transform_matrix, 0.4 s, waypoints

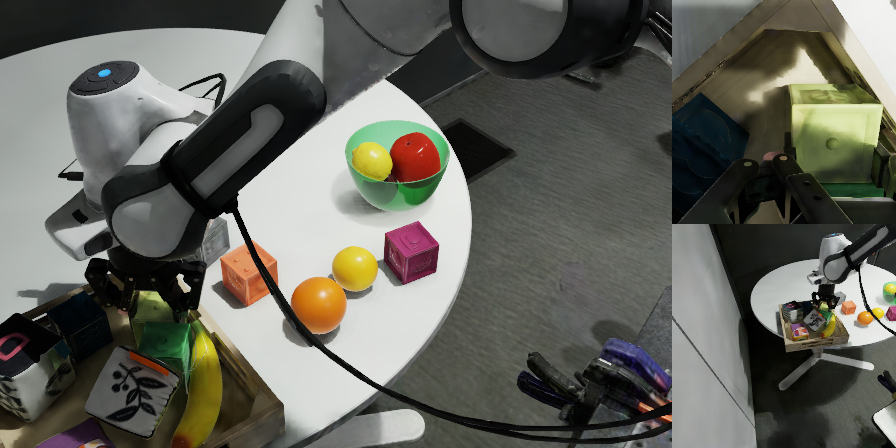R 687 99 42, -2 2 -100, -85 -52 1, 51. Camera 121 525 824, 42 -60 -68, -82 -57 0
matrix: 0.521 -0.853 -0.024 0.687 -0.853 -0.521 0.017 0.099 -0.027 0.011 -1.000 0.042; gripper: 0.051

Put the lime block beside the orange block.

matrix: 0.521 -0.853 -0.004 0.690 -0.853 -0.521 0.000 0.097 -0.002 0.003 -1.000 0.041; gripper: 0.012
